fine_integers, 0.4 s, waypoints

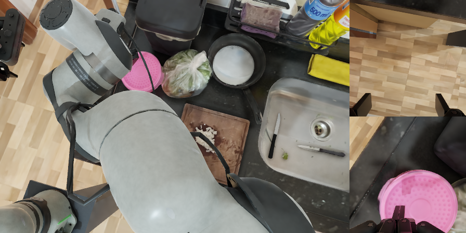R 494 186 132, 15 -14 -98, 53 -83 20, 3. L 408 460 206, 0 0 -100, -98 -18 0, 88. Camera 251 -38 867, 18 5 -98, 27 -96 0
49441,18582,13165,28410,8372,1640,277,40766,46036,20560,24075,-20125,-5,8796

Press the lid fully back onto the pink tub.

51372,15618,12464,28364,9728,3256,0,40769,46032,20551,24030,-20219,-72,8820
